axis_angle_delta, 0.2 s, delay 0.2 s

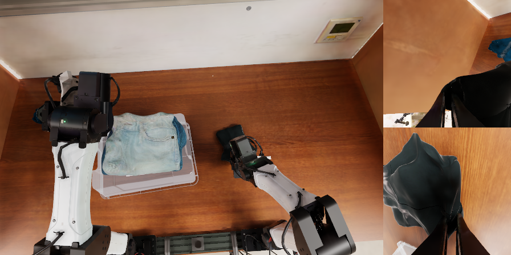R 282 -171 43, 36 0 -93, -93 -1 -36, 10. L 331 363 441, 29 90 -32, 35 -41 -85, 9. Camera 59 13 955, 38 -1 -92, -6 -100 -1

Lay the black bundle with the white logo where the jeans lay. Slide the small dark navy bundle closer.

right position: -0.1 0.4 0.1; rotation: 0.40 -0.45 0.80 0.4; gripper: 4.8
left position: -5.4 4.8 -2.3; rotation: 0.03 -0.25 0.97 13.7; gripper: 0.0
